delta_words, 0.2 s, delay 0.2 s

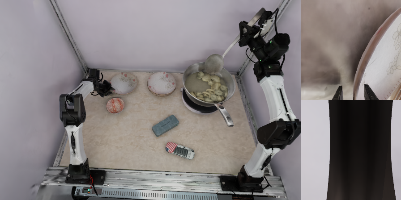R 401 445 683, -37 -24 90, 92 7 39, 8. L -276 937 688, 43 82 39, 58 -58 58, 24. Camera 965, -1 84 54, 100 1 0

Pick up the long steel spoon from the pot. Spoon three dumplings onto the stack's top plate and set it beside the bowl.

R close 8 L right 2 down 2 away 2 tipaway 0 close 1
